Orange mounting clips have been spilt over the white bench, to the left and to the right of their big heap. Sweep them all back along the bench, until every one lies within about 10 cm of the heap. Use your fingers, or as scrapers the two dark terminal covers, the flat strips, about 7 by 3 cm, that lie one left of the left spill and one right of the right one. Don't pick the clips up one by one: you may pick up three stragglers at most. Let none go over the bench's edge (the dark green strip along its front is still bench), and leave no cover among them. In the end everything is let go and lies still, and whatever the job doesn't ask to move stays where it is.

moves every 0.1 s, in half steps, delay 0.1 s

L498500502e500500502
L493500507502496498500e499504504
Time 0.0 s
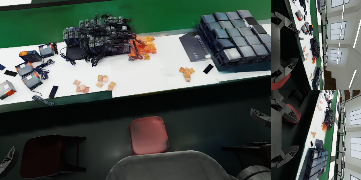C565 R611630297460559570588503548094e614631189 L391628263521526594598498479095e441636153

L488502516505494497500e499508508
L482504526507492493500e496512514
L475504533507488491500e493516519
L472504540509484491500e493518523
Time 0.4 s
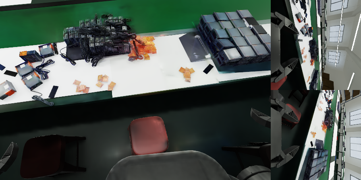C565 R611630297460559570588503548094e614631189 L388629267516522596599495485095e440638155

L469508546510482489500e492522527
L467512550510482487500e489524531
L464516555508480485500e487524536
L463520559509480483500e486526540
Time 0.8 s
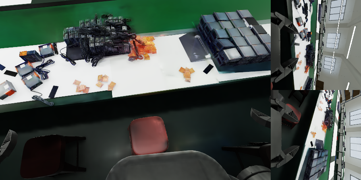C565 R611630297460559570588503548094e614631189 L380631276503515599599488499095e439642160

L465524564507478481500e487526545
L466530566505478480500e487526547
L472534571503478480500e487524549
L475542573499478478500e486524553
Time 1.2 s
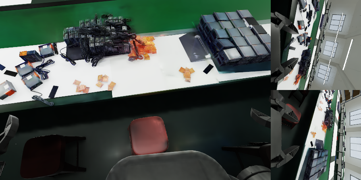C565 R611630297460559570588503548094e614631189 L371637289486512598595474516095e436647169

L483546574497478479500e486522555
L487548573495478479500e486520557
L498552572491482478500e485518559
L506554572488482482500e485516561
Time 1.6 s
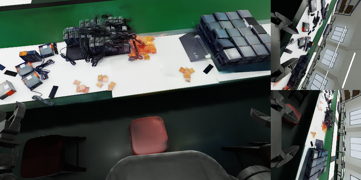C565 R611630297460559570588503548094e614631189 L367648303471520594585461534095e434652180

L512552570486482484500e487514561
L521554568482486483500e485510561
L525552564480486487500e485508562
L530548557479486489500e487506559
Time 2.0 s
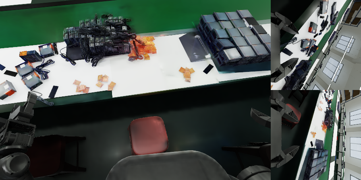C565 R611630297460559570588503548094e614631189 L368660316461535585574457551095e431654192

L537544552479490491500e490504557
L536540544477490495500e488500557
L535536537476490497500e488498555
L536530533476492499500e488496553
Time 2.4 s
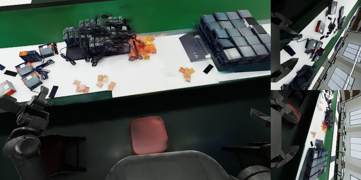C565 R611630297460559570588503548094e614631189 L374670324455552573566463566095e429655203

L535524525476494501500e489494551
L531518521475494503500e491494547
L526514514477494505500e492492543
L525506512479494507500e492492539
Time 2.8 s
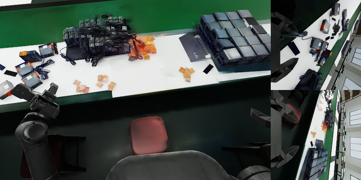C565 R611630297460559570588503548094e614631189 L380675328451563560561476575095e427654212

L521504505481494507500e493492535
L518500505483496506500e494492529
L512500502485498506500e494492527
L510496503487498506500e495492521
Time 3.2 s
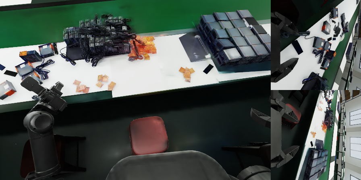C565 R611630297460559570588503548094e614631189 L384677328445569547558491581095e426652219

L508498501489498506500e495494518
L506496503493498505500e496496512
Le497498506
Le498498502
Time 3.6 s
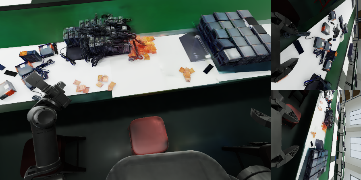C565 R611630297460559570588503548094e614631189 L385677328442570541557499582095e425651223

hold
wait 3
R505502505502502500500e497504504
R519510521503510505500e492516513
R538524542505522509500e486530526
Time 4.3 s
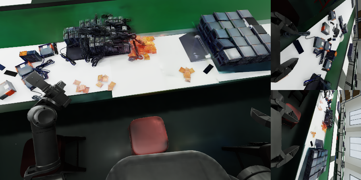C565 R612630298461558571588502547094e614633190 L385676328442570541557499582095e425651223

R552540558506530511500e476542539
R558556571506536513500e466552552
R555574583504540517500e460558567
R543590593499540518500e454558582
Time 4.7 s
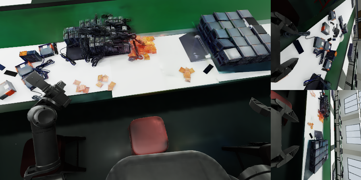C565 R625640311476553581597507524094e608641199 L385676328441570541557499582095e425651223

R524604600494538515500e448554594
R499610607490534513500e443548603
R470606611486528510500e440538609
R447594614485522506500e439526612
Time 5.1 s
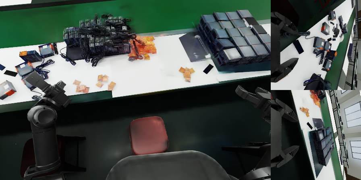C565 R630662331496556582599515494094e598651218 L385676328441570541557499582095e425651223

R429574611484518500500e438514610
R421556602483512493500e440504605
R418532593485506490500e446494595
R424512580488504488500e452490582
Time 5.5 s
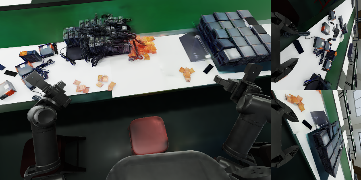C565 R620676350508565575597512479094e587655237 L385676328441570541557499582095e425651223

R434500565492502489500e460486567
R451492547495502489500e471488548
R472494526497500493500e482492528
R486498512e494496513
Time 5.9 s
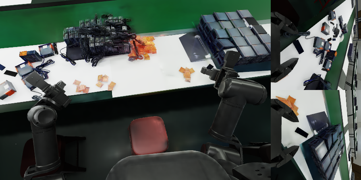C565 R608677363517569570597501476094e578652251 L385676328441570541557499582095e425651223

R495502503
hold
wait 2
R498498500500514500493 L496502501500486500500
R498494500500530500493 L491502505500474500500
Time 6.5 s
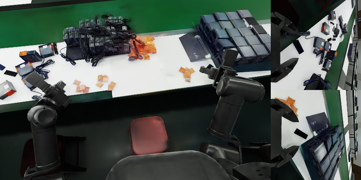C565 R607677365519569570597500474094e576652252 L385676328440570540555499584095e425651224

R490496503500532502486 L499508510500470498495
R493498503500532502486 L495510509500468500495
R502508500500534500486 L496516512500470498493
R499514504500534500486 L496518512500470498495
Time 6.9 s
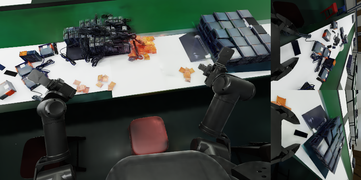C565 R605676365535569563588500452080e569651255 L382678329433570525534500594091e432651232

R498522502498530500486 L495518509500474500500
R493520505500526502486 L497518510500480500500
R493516505500518502486 L497514506500488498500
R495516505498508500486 L499512504500494498500
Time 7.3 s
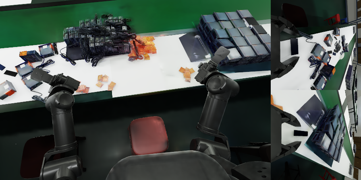C565 R606678366547569555576500435065e568651255 L381681330429569514518499598087e436649239

R497514506500506500490e520498501 L495512503
R501514504500506500494e528500500 L495514503500496500500
R504512501 L498508502
R500510500 L502508502
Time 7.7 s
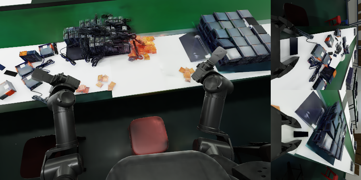C565 R605681367550569552572501430051e571651256 L380684331429570511514499599087e437649240

R500510500 L502510500e488498498
R500506498500500500493e533500493 L506504501500500500493e488498496
R499498496500500500493e542500492 L508498499498500500493
R503498494498500498486 L510498497498500500486
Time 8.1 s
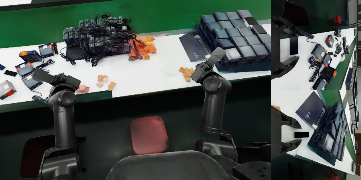C565 R605682367550570552572501430048e574651255 L380684331429570511514499599085e436648240

R496500497498500500486 L508498499500502500486
R498500498500500500486 L506500499500502500486
R498500500500500500486e519498497 L505504497498500500486
R500500500500500500486e519498497 L503506496498500500486
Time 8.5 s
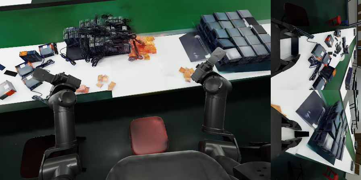C565 R605682367550570551571501430031e576651255 L381683331429569511514499599072e436648240

R504500499500500498486 L502506498498500500493
R498502498500500500487 L502506498498500500493
R498502498500500500493 L502506498500500498493
R500500500500500500493 L502506498
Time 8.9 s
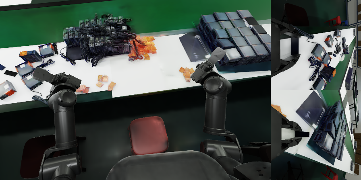C565 R605682367550569552571500430027e578651255 L381683331429569511514499599072e436648240

R500500500500500500493 L502506498
L502504498
R500498500 L502502498
R500496500 L502500498
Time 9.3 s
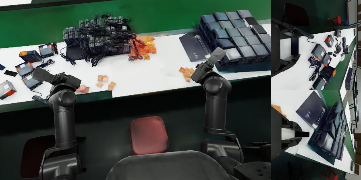C565 R605682367550569552571500430027e579651254 L381683331429570511514499599072e436648240

R500486500 L502488498
R500474500e525492506 L502478500
R501478504e525494506 L498480502
R503488505 L495484503
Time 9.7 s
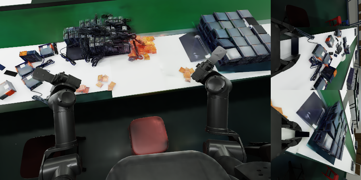C565 R605679366550570551571500430027e581650255 L382682331430571510514500599072e436648240

L493486503
L495486503
L495486503
L495488503
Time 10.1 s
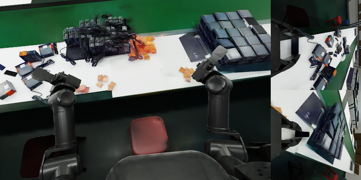C565 R605679366550570551571500430027e582650255 L382682331430571510514500599072e436648240

L495490503
L495492503
L498496502
hold
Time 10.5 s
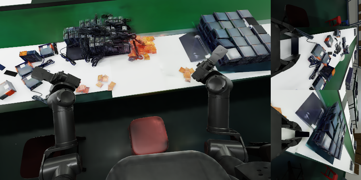C565 R605679366550569551571500430027e582650255 L382681331430570511514499599072e436648240

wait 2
R493502491500498500506 L504502501500516500506
R486502484500494500500 L510502501500532500500
R481506479498494500500 L511504495498536502500
R481506479500494500500 L513506496498538502500
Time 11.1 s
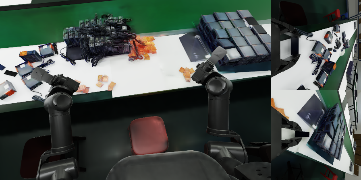C565 R603678365549569553573500431028e582651253 L383680332432570521528499596072e433649235

R479506481500494502500e524504477 L513504496500538502500
R481506479500494502500e527502478 L511504495500536502500
R485504480500492498500 L511504495498536500500
R481506479498492500500 L511504495498536500500
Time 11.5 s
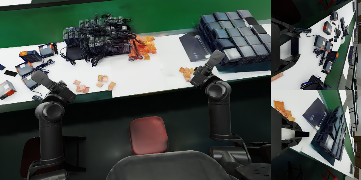C565 R599679361547569555576501435028e585652249 L386681332440570539554499584072e425650226

R483504479498494500500 L509502495500536502500
R483504479500494500500 L511504495500536502500
R479506479500494500500 L511504495498536502500
R479506479500494500500e519502479 L511504495498536500500
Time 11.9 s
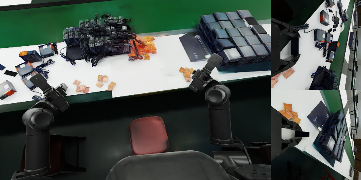C565 R596679357545569556578500438028e586653244 L389681332453570554575499566072e415647218

R481506481500494500500e521500479 L509504495500536500500
R485506480498494500500 L509504495500536502500
R481506479500494500500 L509506495498536502500
R483506479500494500500 L511506495498536502500
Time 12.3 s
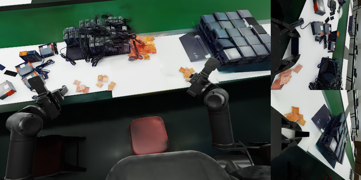C565 R592680353542569558581500441028e588654240 L391681333470569566590498543072e406641212

R486510488 L511506494498536502500
R492510497 L513508494498536502500
R485506506e509496505 L511508495498536502500
R478506509500496500500e507496509 L511508495498536502500
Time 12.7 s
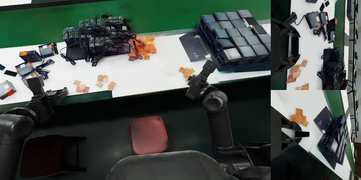C565 R589681351541569559582500443028e588654238 L394680333489569571599498517072e397632208

R474504510 L509508495498534502500
R475504508498496500500 L511508495498534502500
R472504510 L508506497498536502500
R474502510 L508504499500536500500
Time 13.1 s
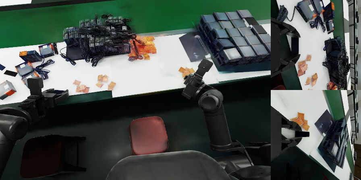C565 R584682353540569560583500445028e587654241 L398681332508570571599499489072e391624208

R472502510500498500500 L508504499500536500500
R474502510e500496512 L508506499498536502500
R475504508e500496512 L506504501500534502500
R475504508 L508502501500534500500
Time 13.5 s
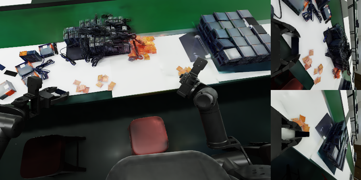C565 R579681355539569561584500445028e586654243 L400682332526570567594499465072e388618210

R473504508498498500500 L508504499498534500500
R473504508 L508502503500534500500
R475504508 L510502503500536500500
R473504508 L510504501500536500500
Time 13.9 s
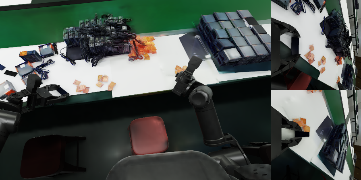C565 R573681357539569561584500446028e583653246 L403682332545570556579499438072e388618216

R473504508e496496514 L507502505502534500500
R473504508e500496514 L508502503500534500500
R475504508 L510504503500534500500
R475504508 L509502505500534500500
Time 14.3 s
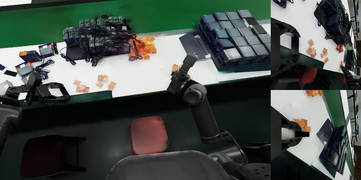C565 R568681359539569561584500446028e581653249 L405682332558570542559499419072e391620224

R473504508 L505506507500518500500
R473504508 L501506508
R475504508 L509506507
R475504508 L521504511
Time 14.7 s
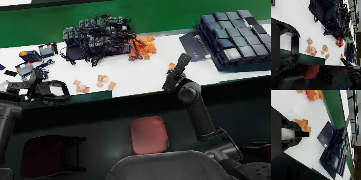C565 R562681361539569561584500446028e578652252 L407683333562570535550500413072e394621231

R475504508500502500500e495494518 L529506512500502500500
R473504508e497492518 L529506510
R473504508500502500500 L529506512498502500500
R473504508498504500500 L529504512
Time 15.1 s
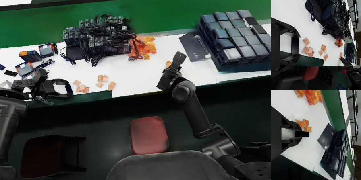C565 R557681363540569561583500445028e575651255 L411683336563569535549500413072e395622233

R473504508498504500500 L531504512498504500500
R473504508500504500500 L529506512
R475504508500504500500e491490521 L529504512
R475504506498504500500e495488521 L523504509
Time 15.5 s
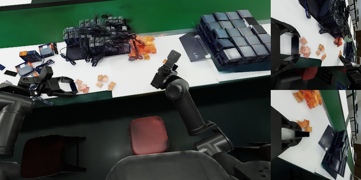C565 R551681365541569559582501442028e570650258 L417683339563570534548499412072e397622235

R478502509498504500500 L527504510
R475504508500506500500 L527504512500502500500
R475504508 L529506512
R473506508 L527504512
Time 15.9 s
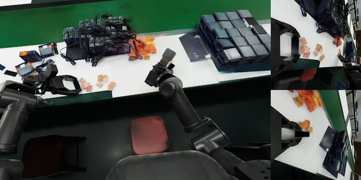C565 R547681366544569558579501439028e567648261 L421683341563570534547500412072e398623237

R476504511498498500500e499486522 L527504512498502500500
R474504510e504484525 L529506512
R491498505 L527506512500502500500
R504494499 L525504512
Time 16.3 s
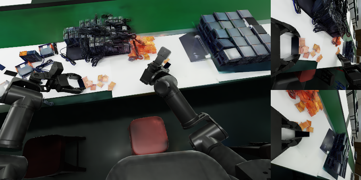C565 R541681368543569558580500440028e565646265 L426683344564569533546499411072e400624240

R513486496 L527506512498502502500
R513478494 L529506512
R513476494e522498501 L529504512
R513478496e507504495 L523504511500502500500
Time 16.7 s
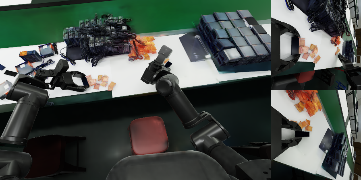C565 R542678368543569557580500440027e567646265 L431683347564570532545500411072e403624242

R521490497 L525504512
R527500498 L525506512
R533504499 L527506512
R533504499500502502500 L527506512498502500500
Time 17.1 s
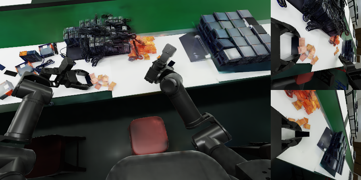C565 R547675367544569557580500440027e569646264 L437683350564569532545500410072e405624245

R531504498 L527506512
R528504500e530496502 L525506512
R528504500500502500500e530496502 L525506512
R530500500 L525504512498502500500
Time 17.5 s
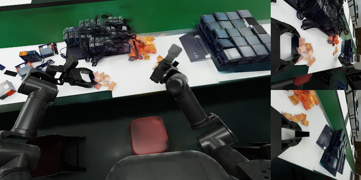C565 R553676367544570557579501439027e573647263 L442683353565569531544500410072e408625249

R529502498 L525504512
R533504499500502500500 L525506512
R531504498500504500500 L526504514500502502500
R529504498 L526504514
